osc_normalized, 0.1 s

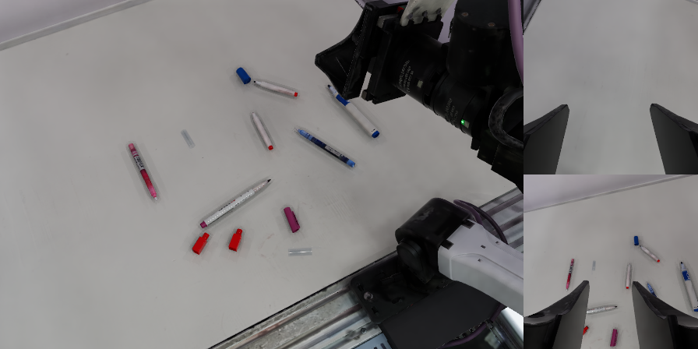R 211 -261 295, 97 13 -22, 6 -95 -29, 45. L 201 300 241, 91 15 -39, 23 -96 17, 86. Camera -110 6 718, 45 -23 -86, -46 -89 0

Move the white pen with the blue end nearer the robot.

[0.035, -0.031, -0.072, -0.057, 0.090, -0.023, 0.12, 0.000, 0.000, 0.000, 0.000, 0.000, 0.000, -1.00]
